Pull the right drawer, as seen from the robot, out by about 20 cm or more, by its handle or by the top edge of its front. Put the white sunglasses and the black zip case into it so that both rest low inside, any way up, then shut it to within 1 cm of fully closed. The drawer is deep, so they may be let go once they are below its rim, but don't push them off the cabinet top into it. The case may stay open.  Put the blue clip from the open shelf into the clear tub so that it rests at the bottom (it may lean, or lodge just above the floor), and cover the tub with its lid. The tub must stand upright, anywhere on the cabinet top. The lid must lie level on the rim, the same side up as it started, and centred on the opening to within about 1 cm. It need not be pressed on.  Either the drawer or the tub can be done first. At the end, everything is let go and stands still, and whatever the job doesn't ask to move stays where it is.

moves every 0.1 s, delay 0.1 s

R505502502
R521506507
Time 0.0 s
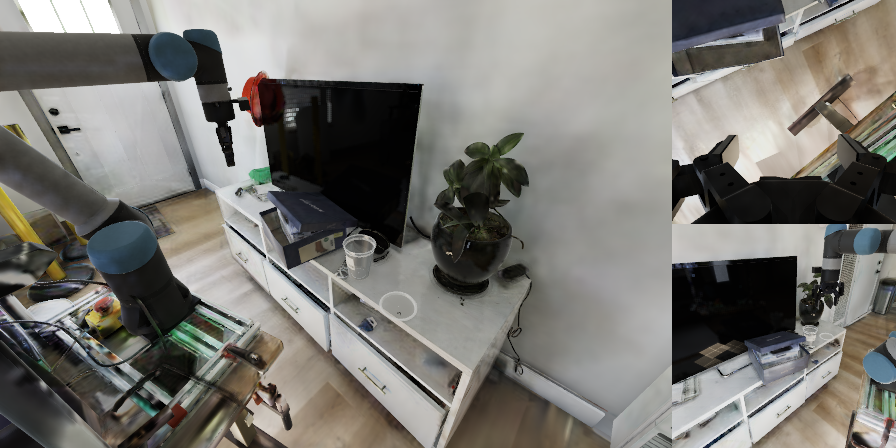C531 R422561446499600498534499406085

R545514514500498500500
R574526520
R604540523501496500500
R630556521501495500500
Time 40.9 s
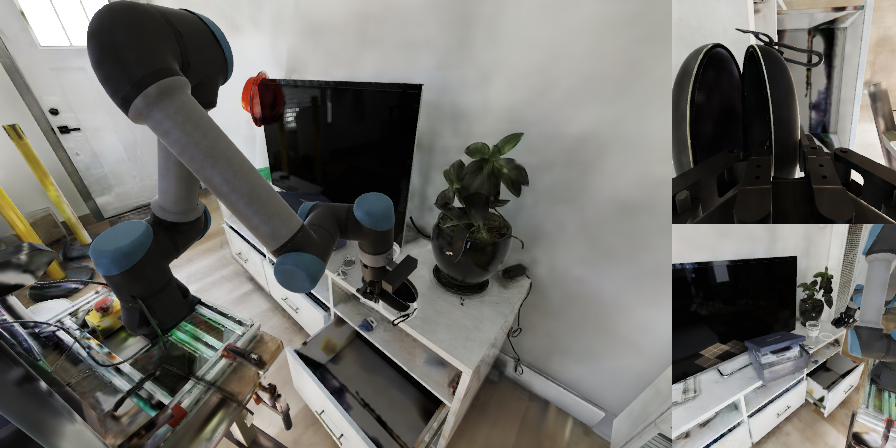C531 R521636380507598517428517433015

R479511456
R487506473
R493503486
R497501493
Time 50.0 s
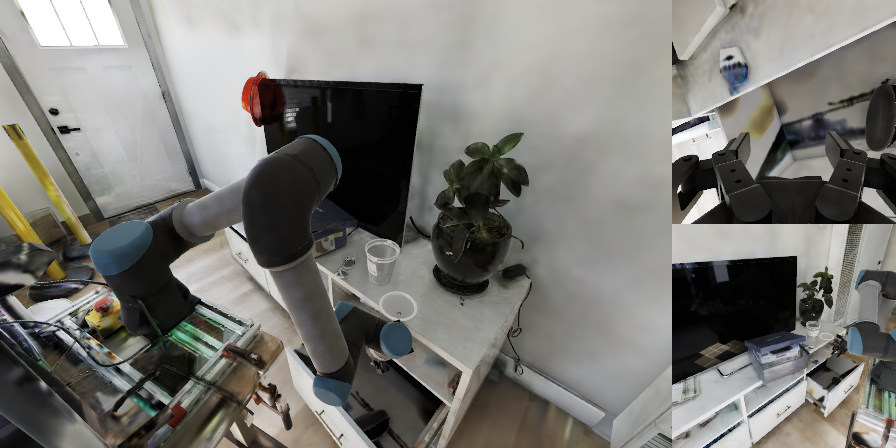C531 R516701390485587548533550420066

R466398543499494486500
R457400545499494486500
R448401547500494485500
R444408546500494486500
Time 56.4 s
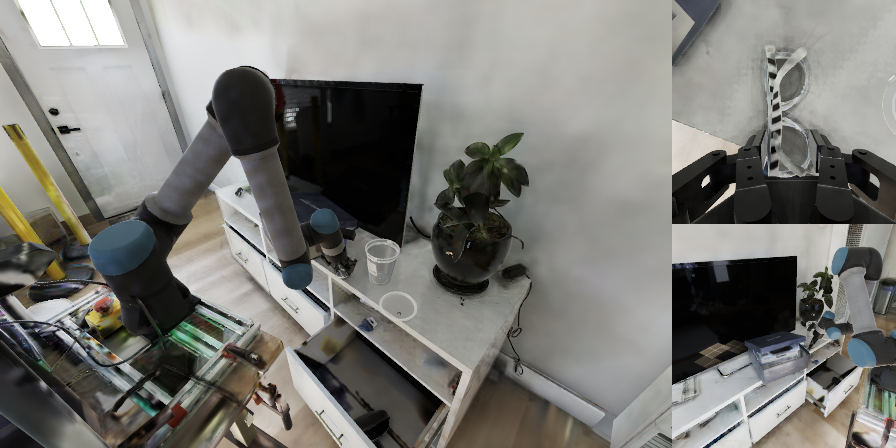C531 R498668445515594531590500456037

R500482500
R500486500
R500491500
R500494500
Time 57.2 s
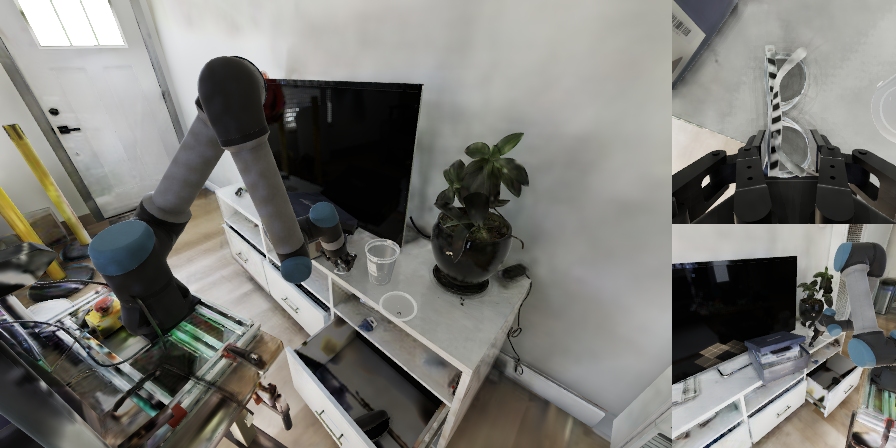C531 R498663445515594531590500456037

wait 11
R492501480499503502490
R469502438499509507490
R442501404498515512490
R446499412499513511490
R444497421499513510490
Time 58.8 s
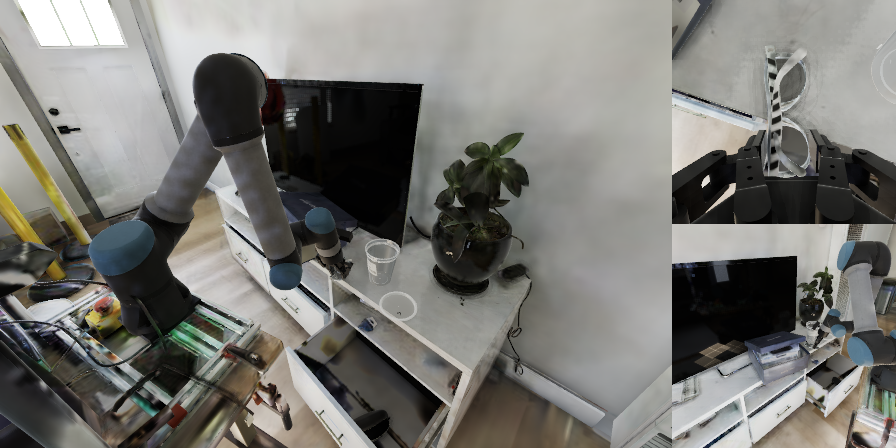C531 R492665434512595529587504451037

R460496449500509507490
R474496468500506504490
R485497483500503502490
R493497491
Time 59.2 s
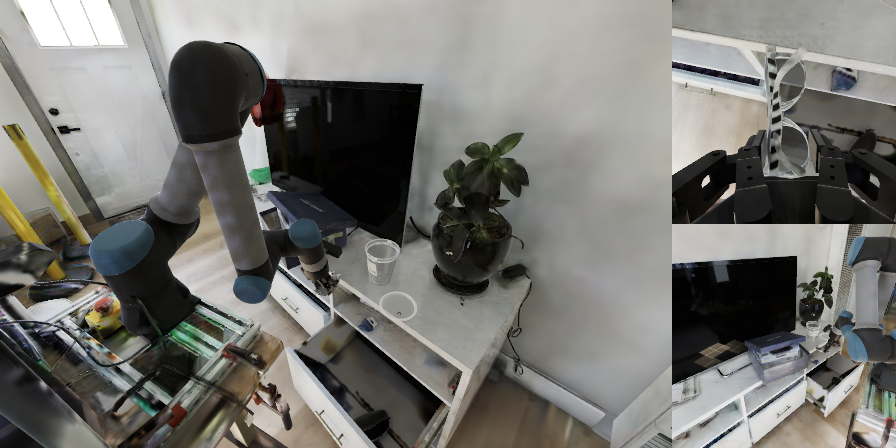C531 R481664419508596528582509444037

R497497496
R500497497
R500498498
hold
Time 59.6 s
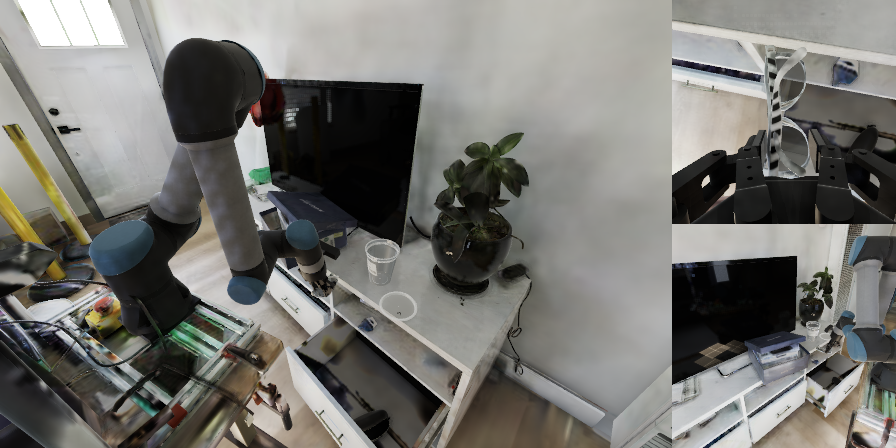C531 R480664417507596527582510443037

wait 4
R504505499500501501490
R513520495500502504490
R524543487499503509490
R535572479498504514490
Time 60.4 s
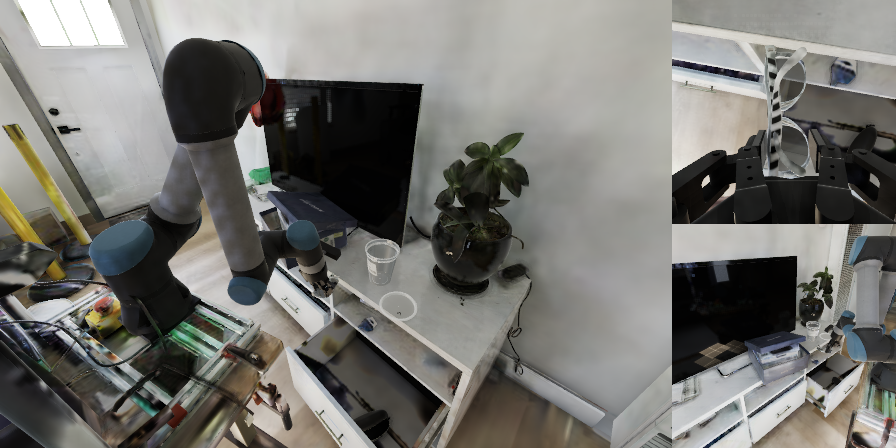C531 R482666417507596527581511443037

R541601470497506519490
R541627464497507523490
R530606470498506519490
R523619468498506520490
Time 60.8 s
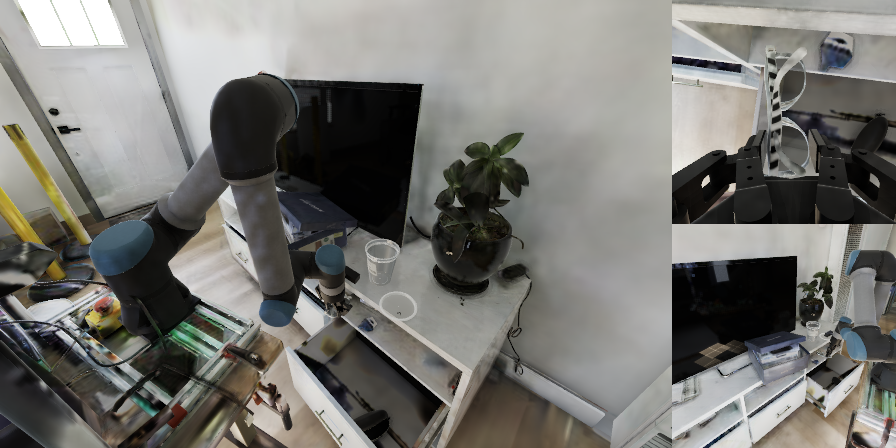C531 R491685411495597526577520439037

R512627468498506521490
R506602474498504517490
R498610474498504518490
R491608476498504518490
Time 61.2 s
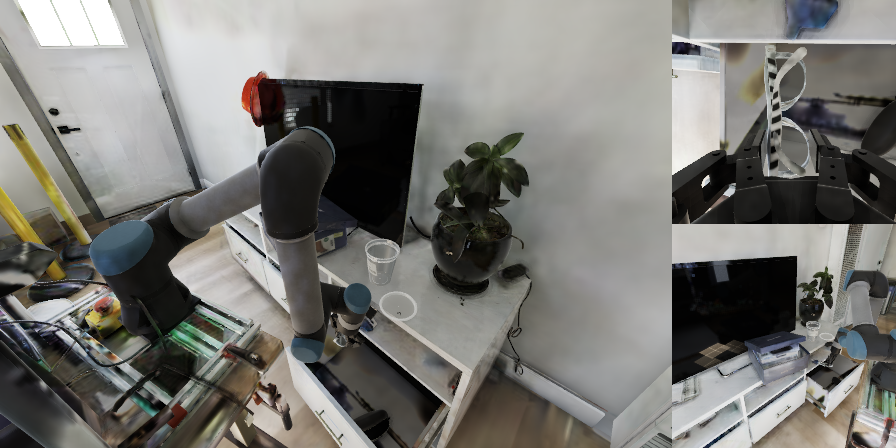C531 R496712403481595525570531436037

R486603478498504517490
R485586483499503514490
R487560489499502510490
R490537493500501506490
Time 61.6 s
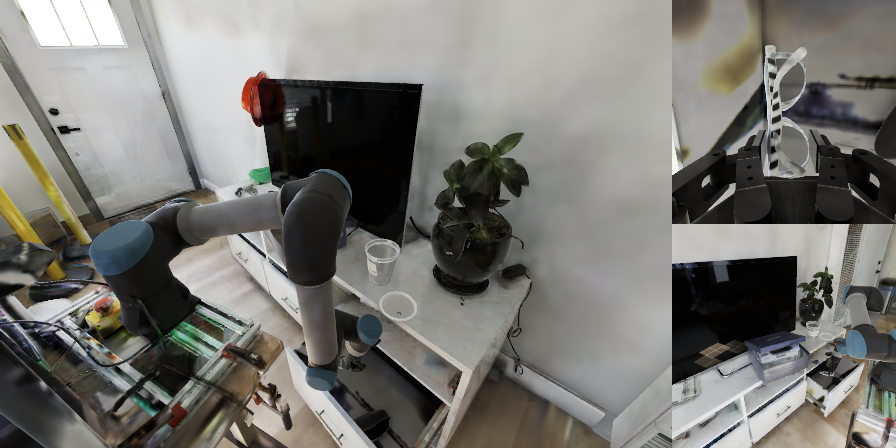C531 R494736398470592524564538433037

R493521497500501503490
R494511498
R495507499
R496504500
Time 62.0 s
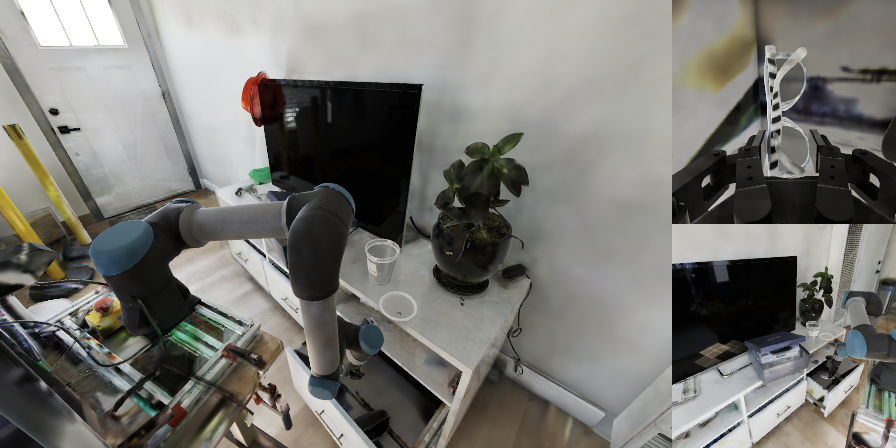C531 R493742397467591524562540433037

R497503500
R498502500
hold
hold
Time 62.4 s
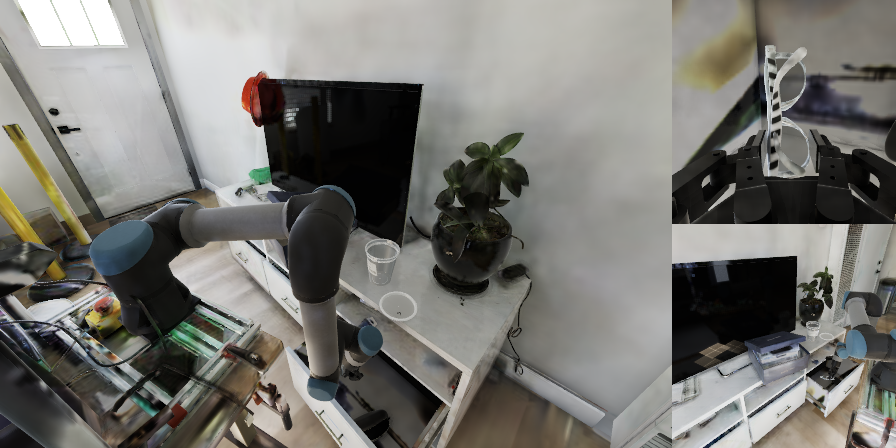C531 R492743397466591524562541433037

hold
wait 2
R501499500500500500515
R501499500500500500515
R501499500500500500515
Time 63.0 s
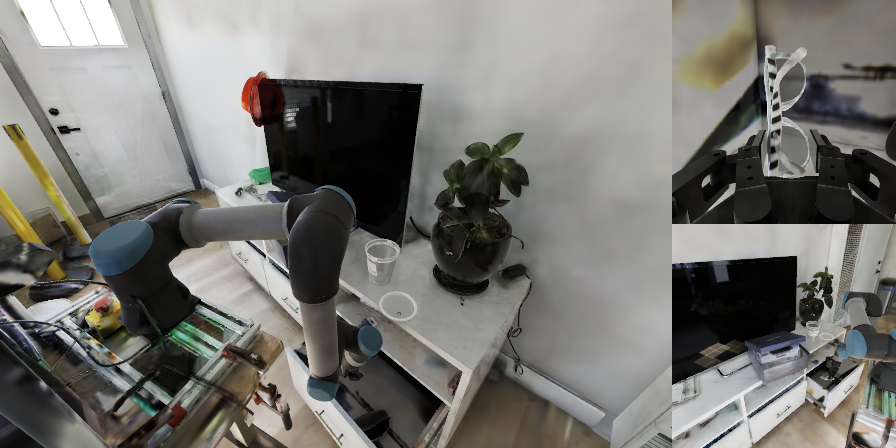C531 R492743397466591524562541433037

R501499500500500500515
R501499500500500500515
hold
hold
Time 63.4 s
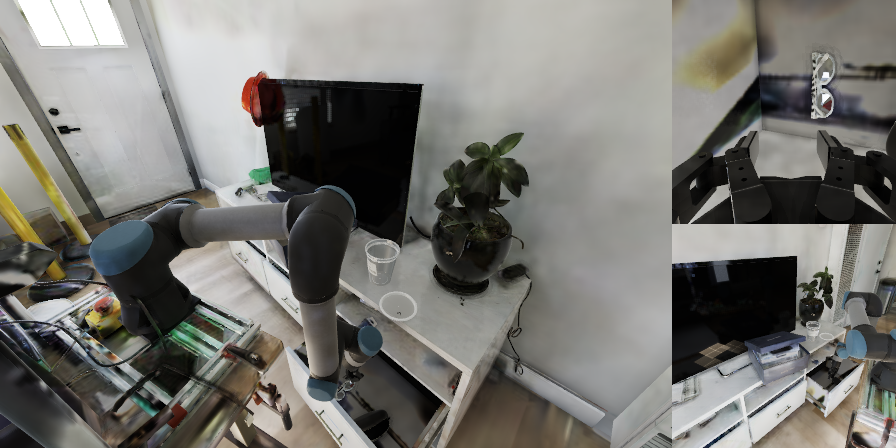C531 R492743397466591524561541433052

hold
hold
hold
hold
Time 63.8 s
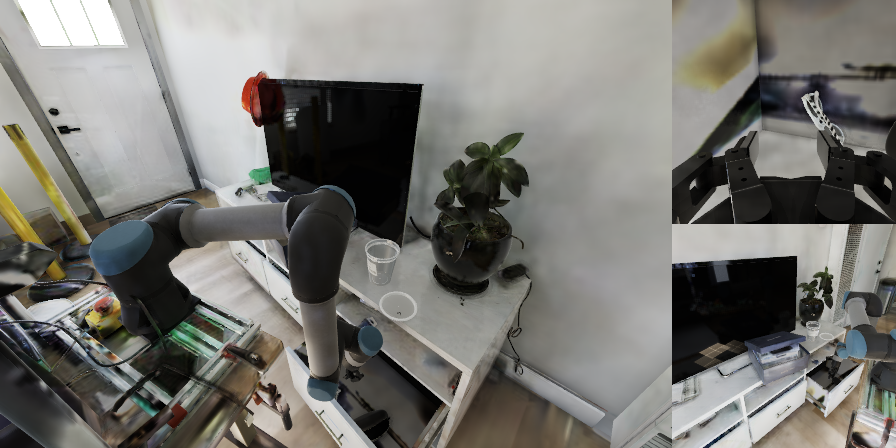C531 R492743397466591524561541433052

hold
hold
hold
hold
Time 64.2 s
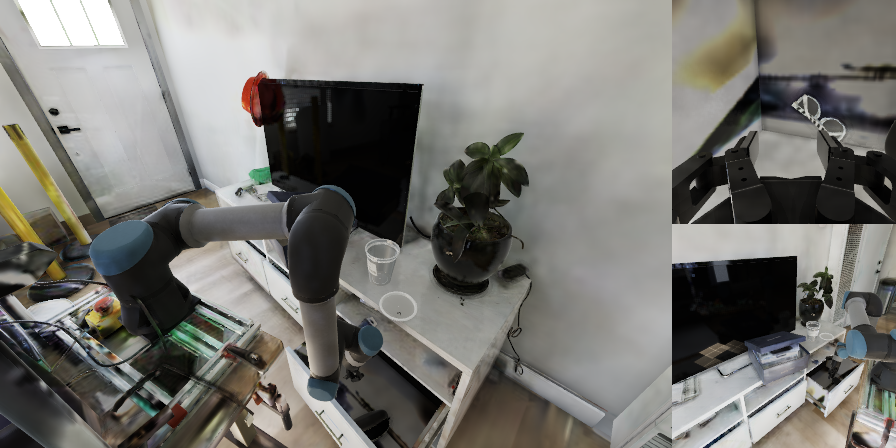C531 R492743397466591524561541432052

hold
R508494487499501500500
R525477452499505499500
R544453402498510497500
R540456408498509497500
R544437367497513496500
R530450395497510497500
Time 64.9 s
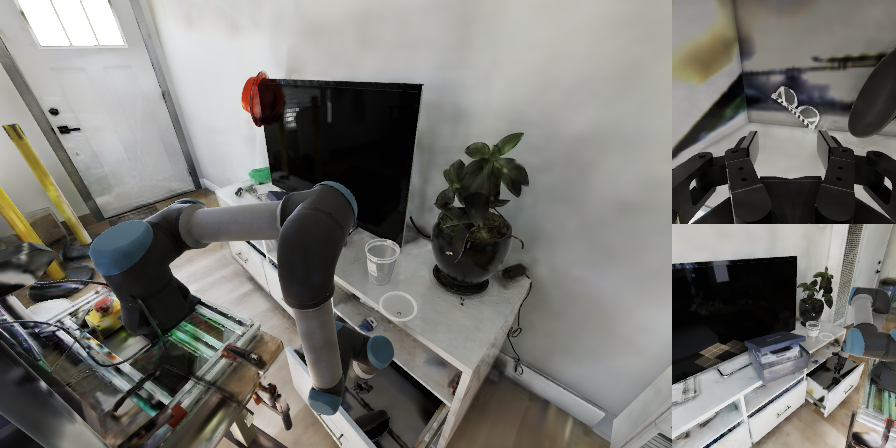C531 R500735381469592525558539428052

R525437367497513497500
R515451397497510498500
R508444384497511498500
R501450398497509499500
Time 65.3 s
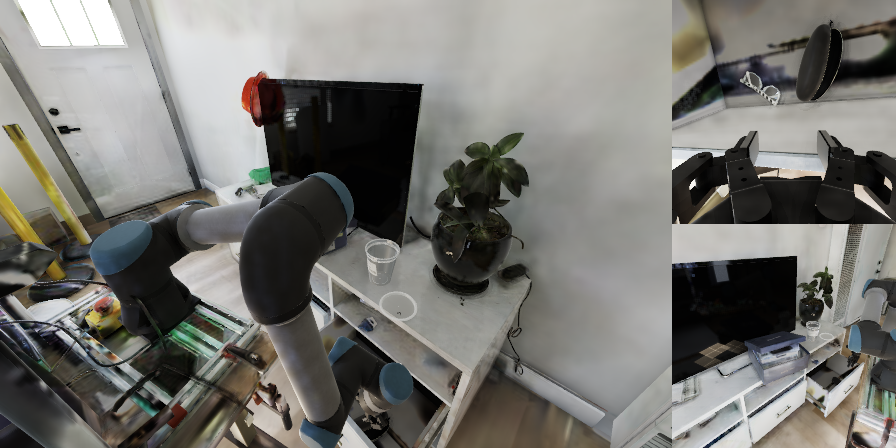C531 R507722353474593525552536422052

R499462423498507499500
R497475449499504499500
R498486472
R498494486
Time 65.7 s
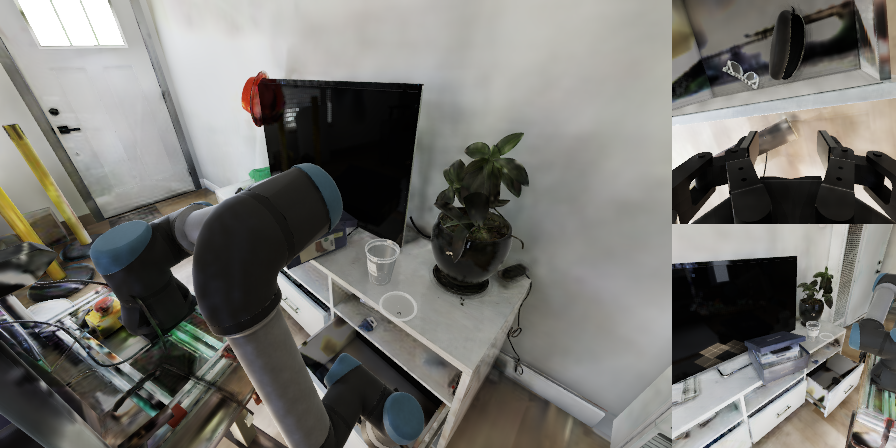C531 R508712333477594525547534418052

R499497493
R499499497
R499500498
hold
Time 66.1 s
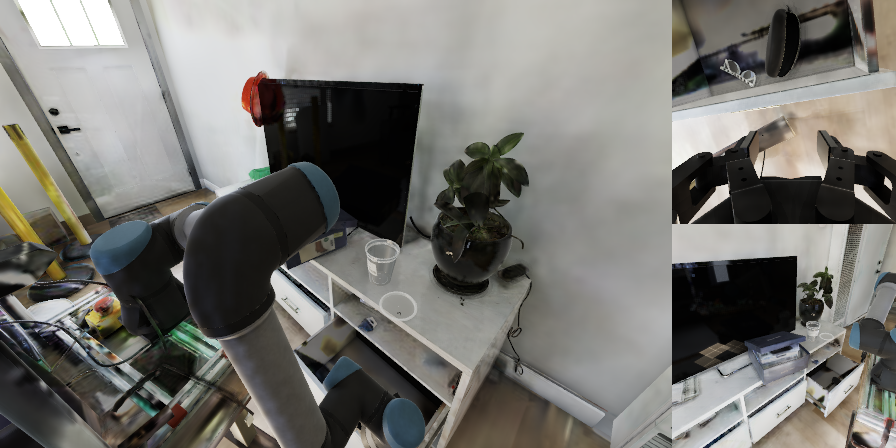C531 R507711330477594525547533418052

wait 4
R498508501503503500500
R493527501511510500500
R487552502521520499500
R481574503531530497500
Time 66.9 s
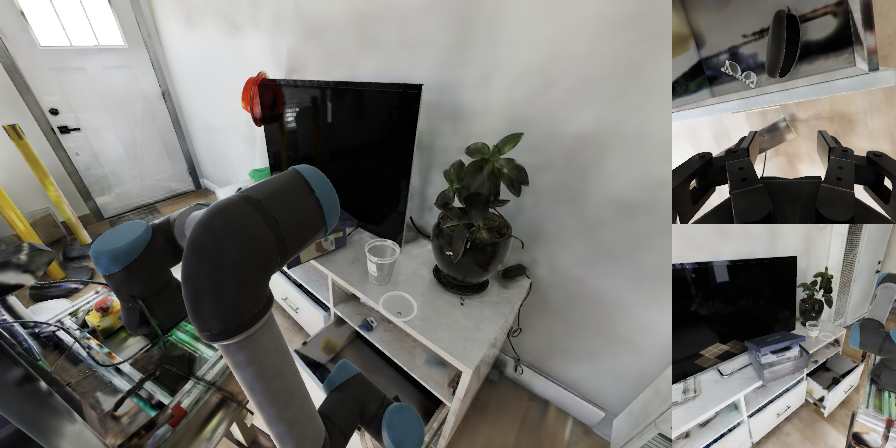C531 R507713330478593529545536418052

R478585504537537495500
R479583504537539494500
R483568503531534495500
R489546503522524496500
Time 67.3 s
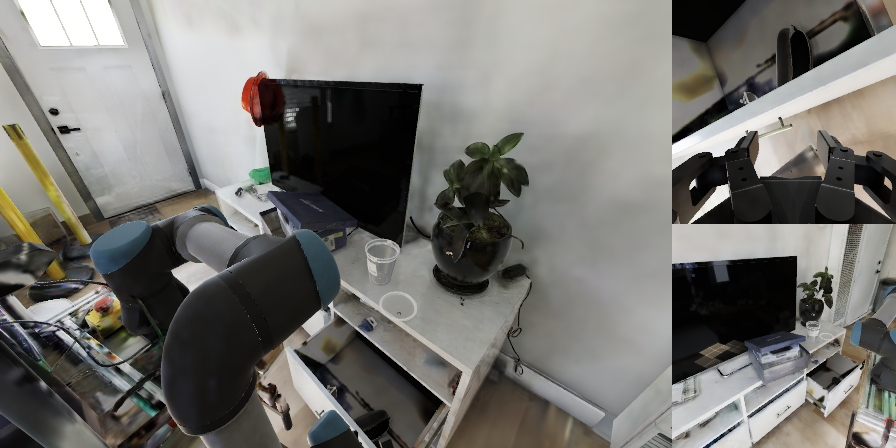C531 R502731330493582557525557421052

R493528502513515498500
R496515502507508499500
R497508502504504500500
R498505502502502500500
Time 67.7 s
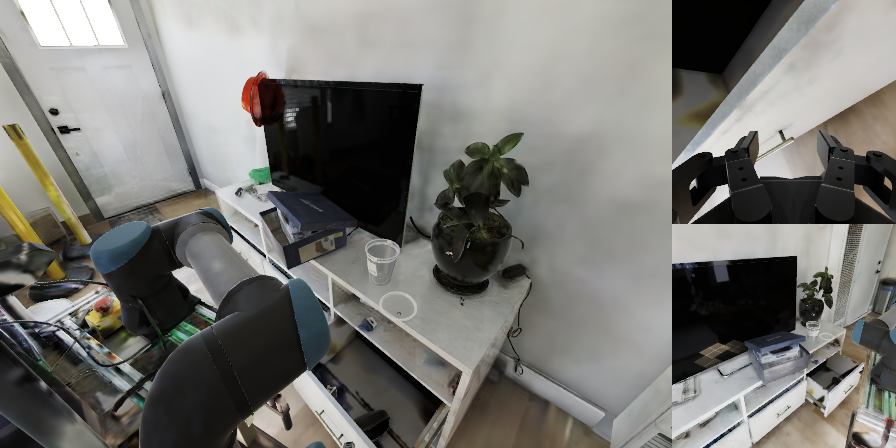C531 R501739331505573568514567427052

R498504502
R498503502
R499502502
hold
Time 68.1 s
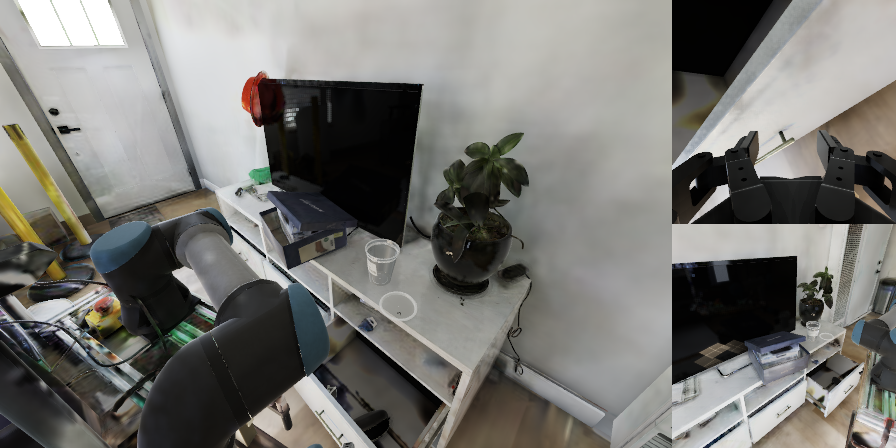C531 R500740331506572569513568428052

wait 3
R502499501
R504499503
R506499505
R507499506
R508499506
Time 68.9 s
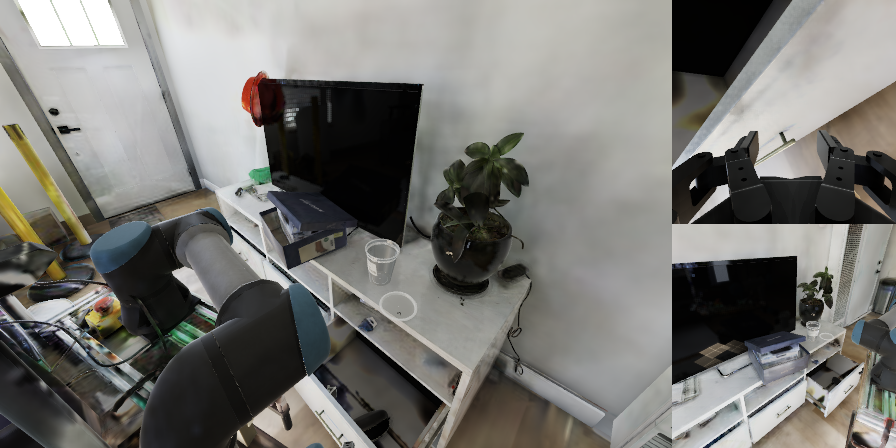C531 R501740332506572569513568428052

R508499507
R509499507
R509500507
R511500510
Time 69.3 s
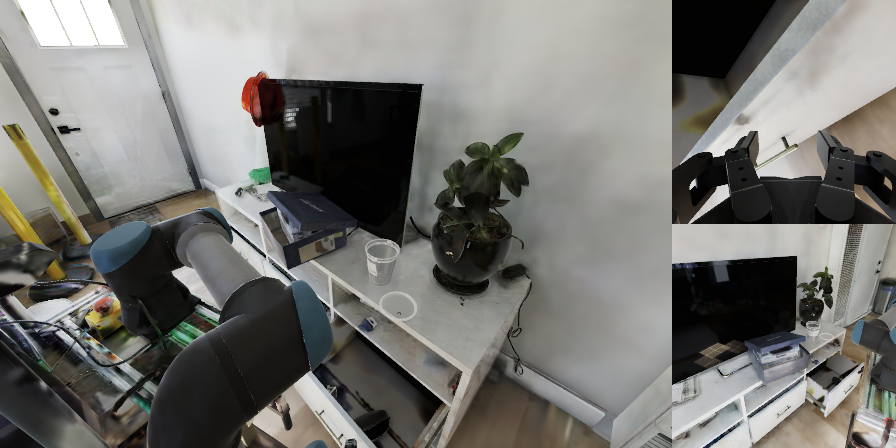C531 R502740333506572569513568428052

R514500512
R516500515
R518500517
R519500517
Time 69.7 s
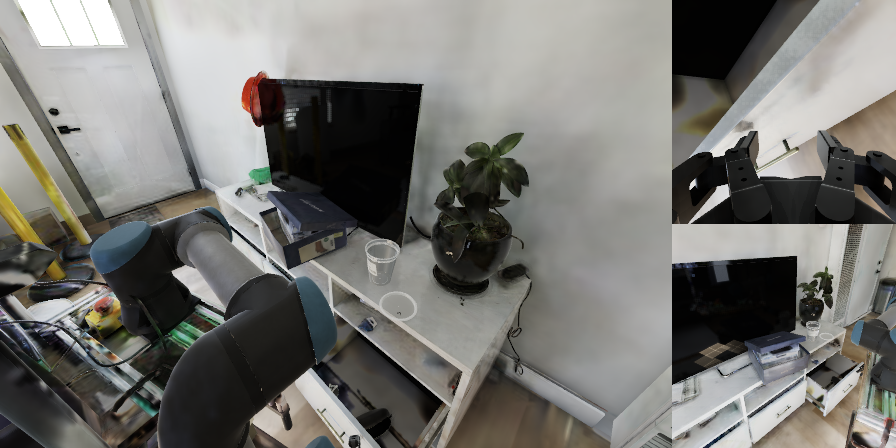C531 R505740336505572569513568428052

R519500518
R519500517
R519500517
R519500518
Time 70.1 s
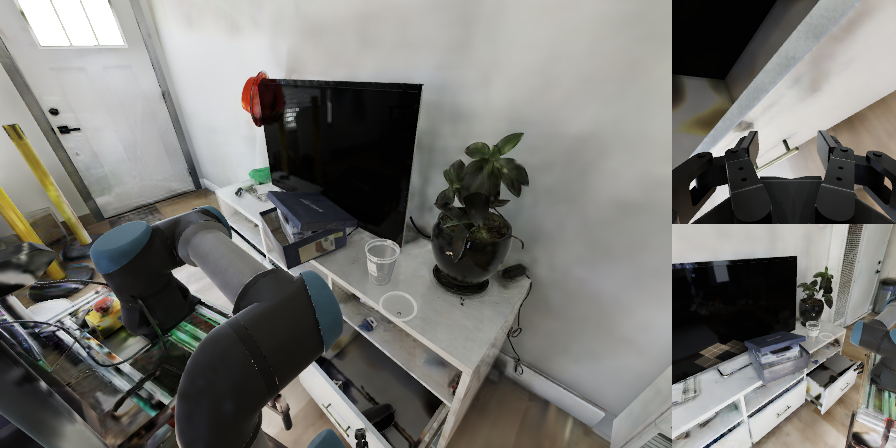C531 R509740339505572569513568428052

R520500518
R520500518
R520500518
R520500518
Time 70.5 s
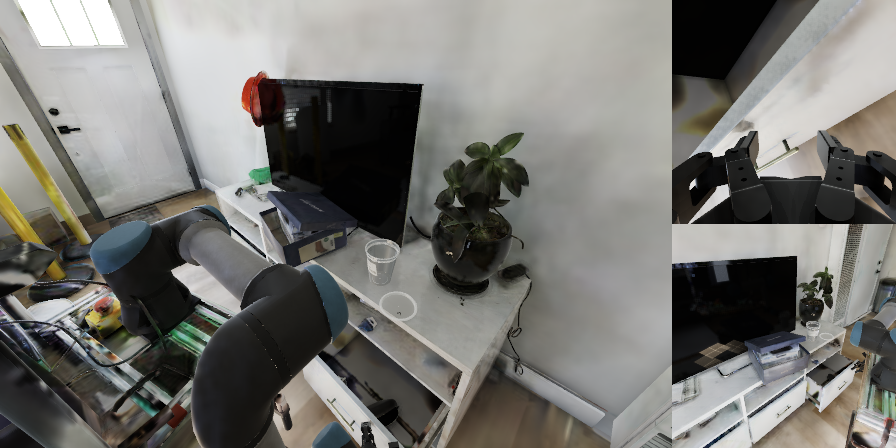C531 R514740343505572569513568428052

R519500517
R519500517
R519500517
R519499518
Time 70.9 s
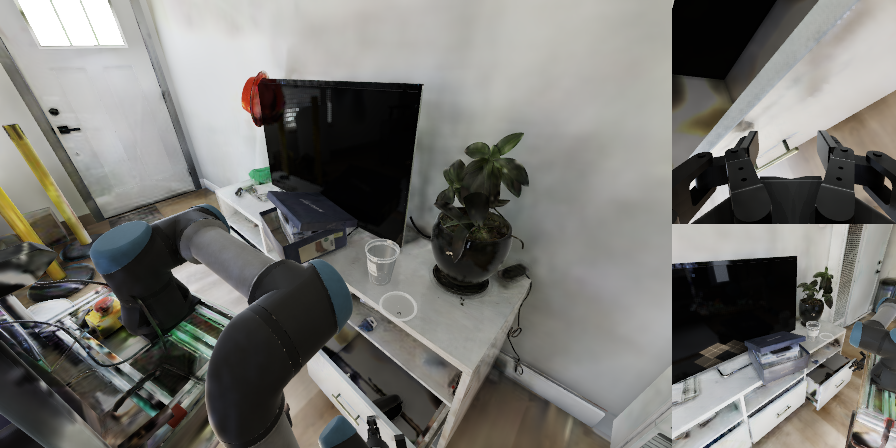C531 R518740347505572569513568428052

R520499518
R520499518
R520500518
R520500518
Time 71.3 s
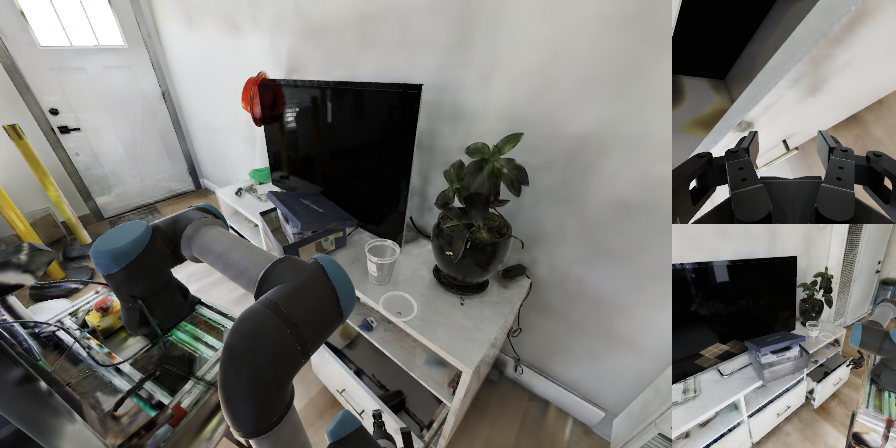C531 R523740352505572569513568428052

R520500518
R520500518
R519499518
R519499518
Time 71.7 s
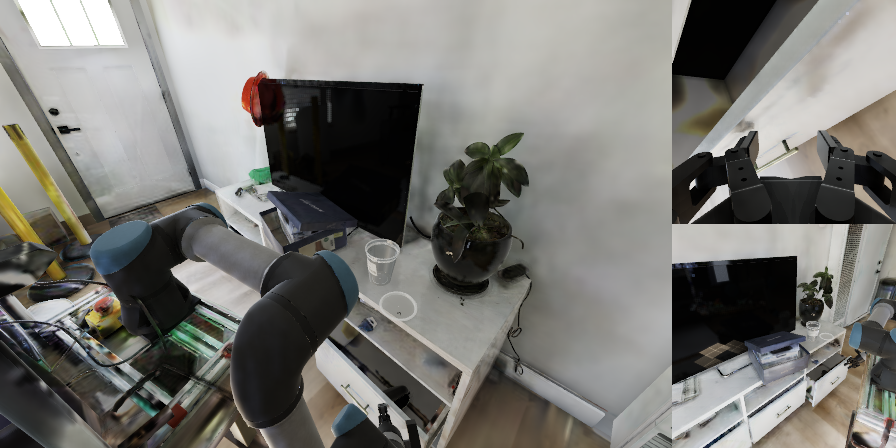C531 R527740355505572569513568428052

R520499518
R520499518
R519500518
R519500518
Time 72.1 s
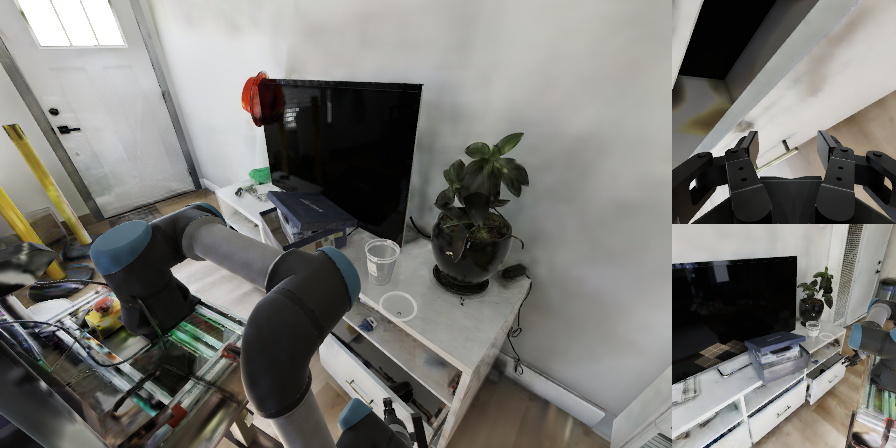C531 R531740359505572569513568428052

R520499518
R519499518
R519499517
R518499516
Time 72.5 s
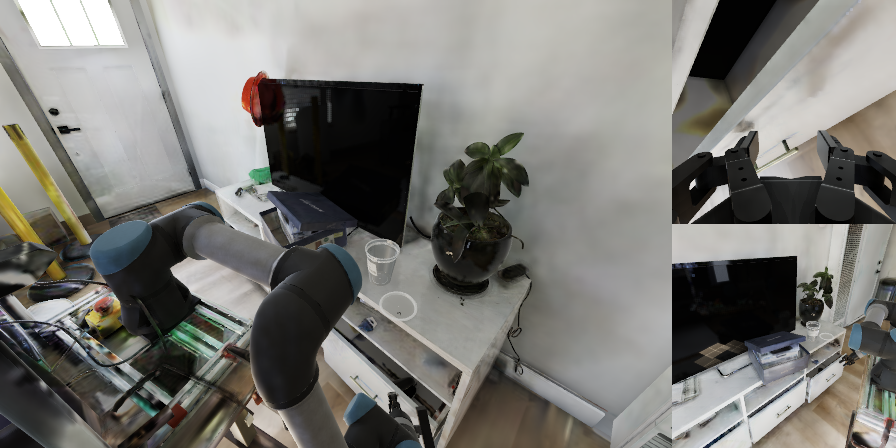C531 R535740363505572569513568428052

R517499515
R515500514
R514500513
R512500512
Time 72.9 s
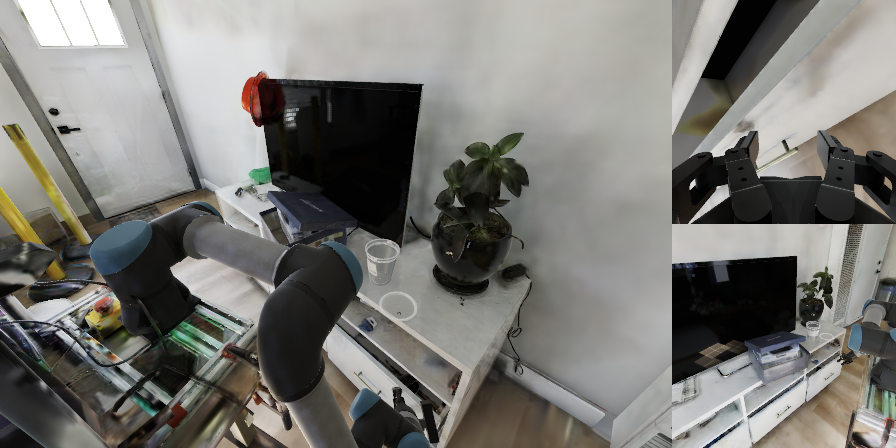C531 R539740366505573569513568428052

R509499509
R507499507
R506499506
R506499506
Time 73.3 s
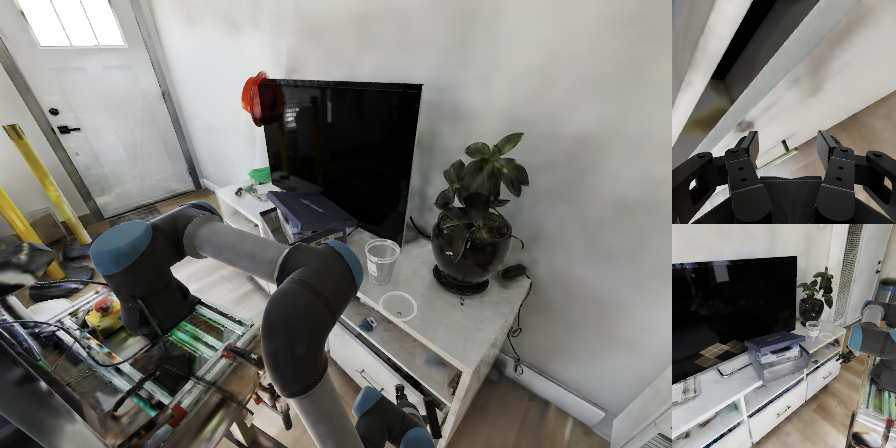C531 R541740368506573569513568427052

R506499506
R506499506
R506499506
R505499505
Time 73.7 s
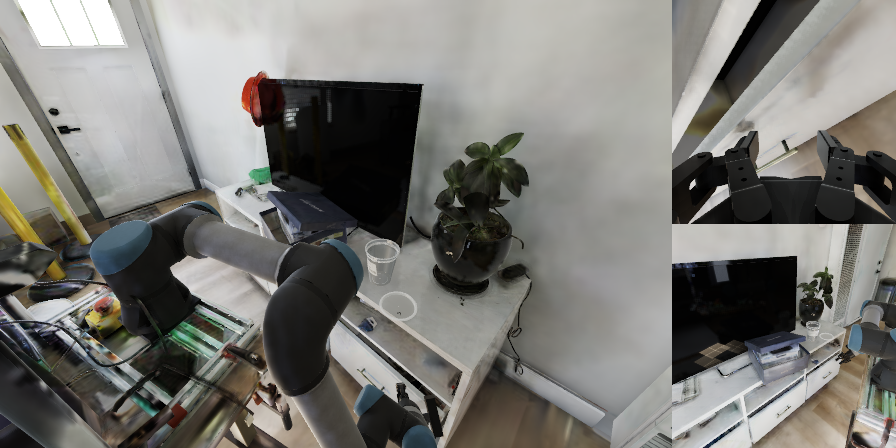C531 R542740369505573569513568427052

R504499504
R501499502
R500498500
R498498499
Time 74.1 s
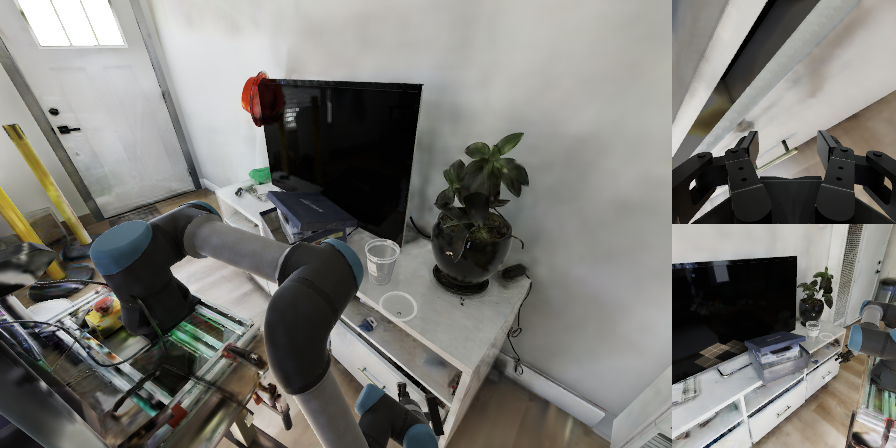C531 R543740370505573569513568428052

R497497498
R497497497
R497496496
R498496495
R499495495
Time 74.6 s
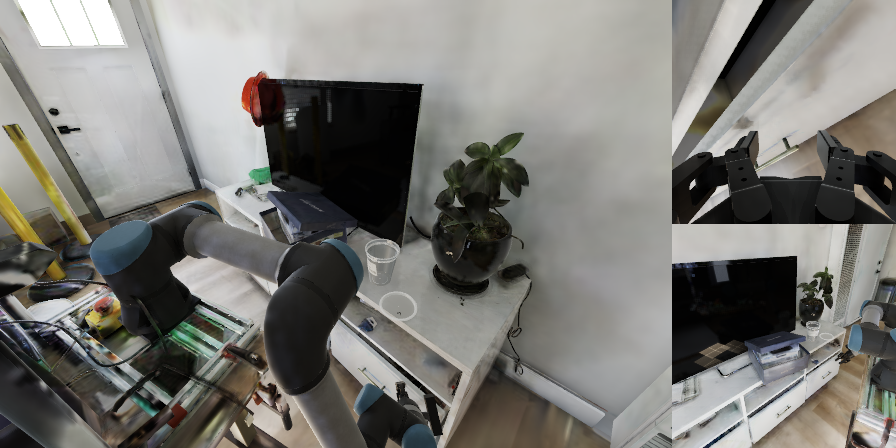C531 R542740370505572569513568428052

R499495495
R499495495
R499495494
R499495494
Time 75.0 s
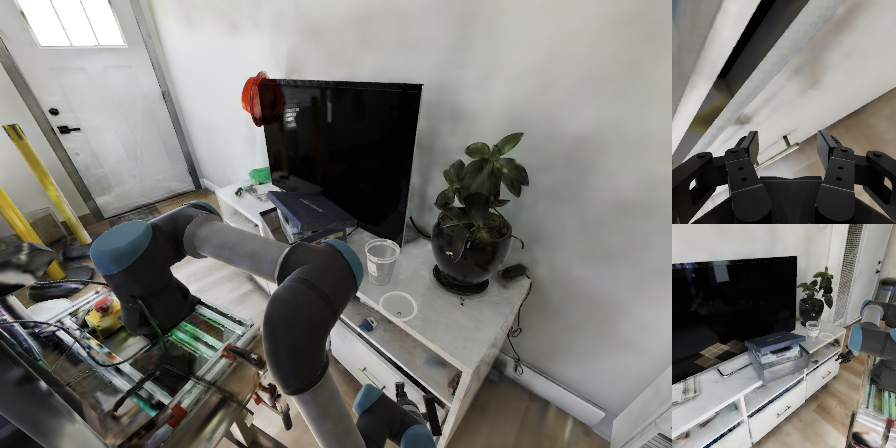C531 R541740370505572569513568428052

R499495494
R499495494
R499495494
R499495494
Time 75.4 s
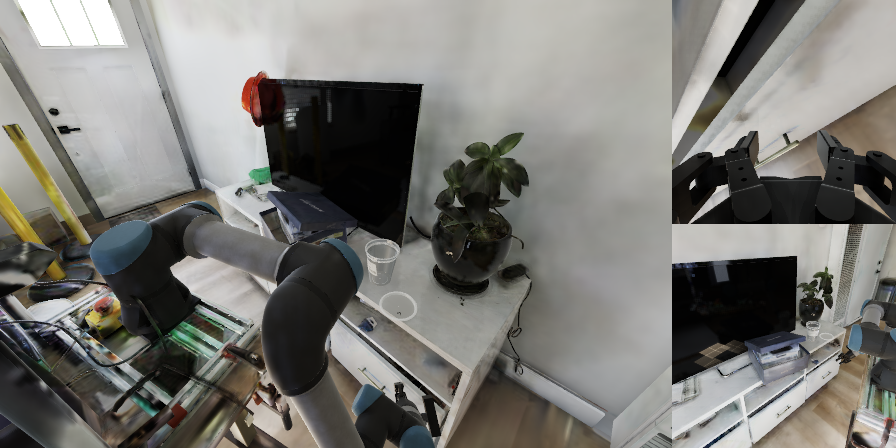C531 R541740369505572569513568428052

R500495494
R501496495
R501496495
R501496496
